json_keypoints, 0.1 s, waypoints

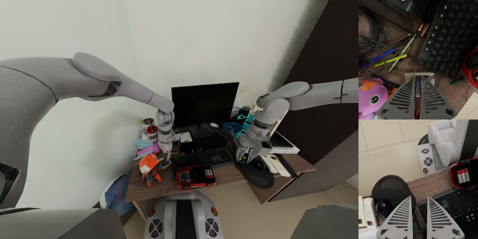R 230 -329 148, 0 0 -100, 20 98 0, 39. L 314 116 43, -4 6 -100, -82 -57 -1, 12. Base. Camera -117 25 645, 84 0 -54, -1 -100 -1
{"right": {"points": [230.6, -329.1, 268.3, 224.4, -358.2, 148.4, 236.1, -300.6, 148.2]}, "left": {"points": [318.7, 108.5, 162.9, 300.9, 106.9, 43.2, 327.6, 125.3, 43.4]}, "base": [0.0, 0.0, 0.000]}

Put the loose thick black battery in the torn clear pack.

{"right": {"points": [232.0, -328.5, 269.2, 225.2, -358.7, 149.5, 236.9, -299.9, 149.0]}, "left": {"points": [318.0, 106.3, 178.5, 300.2, 103.9, 58.8, 326.5, 122.1, 58.8]}, "base": [-0.2, -0.1, -0.001]}
